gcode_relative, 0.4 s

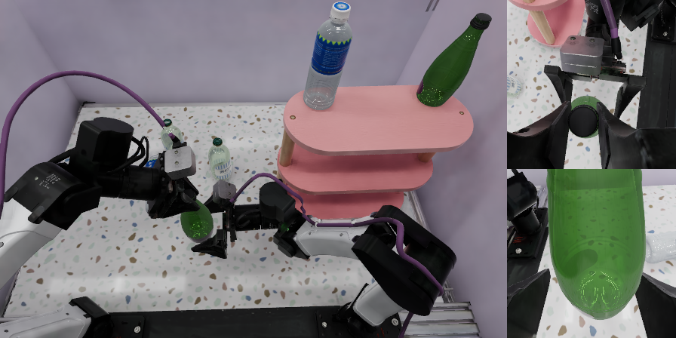R 192 72 172, -2 100 -5, 100 2 -6, 86. L 201 60 299, 15 -85 -51, -98 -18 1, 28. Camera -84 -36 838, 55 -3 -84, -4 -100 2

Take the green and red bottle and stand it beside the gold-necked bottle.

T1 G91 G1 X0.3 Y0.0 Z-0.8 A0.1 B-0.1 C0.1 S86.4
T2 G91 G1 X0.0 Y0.0 Z0.0 A0.0 B0.0 C0.0 S0.0
